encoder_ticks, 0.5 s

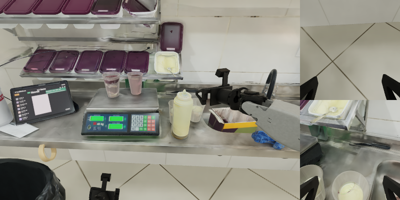R joints -58 -55 54 105 -81 -26 -24, 746 -189 180, 91 34 -24, 35 -94 -1, 89. L joints -7 8 0 -96 1 40 1, 586 275 -304, 77 4 -64, -3 -99 -10, 89. Torso joints -520. Base. Camera 151 59 466, 88 0 -48, 1 -100 0
1387,1420,2657,3244,1123,1751,1774,89,1972,2135,2048,952,2061,2500,2061,89,-520,0,0,2048

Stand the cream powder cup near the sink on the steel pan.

1433,1425,2651,3244,1155,1776,1759,90,1972,2135,2048,952,2061,2500,2061,89,-520,0,0,2048
